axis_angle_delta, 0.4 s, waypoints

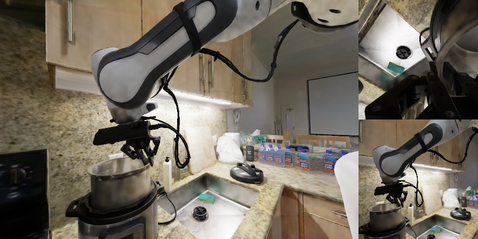R 493 99 447, 12 -42 -90, 74 64 -20, 13. Camera 110 327 588, 71 -71 1, -71 -71 -2

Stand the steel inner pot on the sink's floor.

position: -0.5 -0.2 5.1; rotation: 0.68 0.63 -0.39 1.3; gripper: 0.0
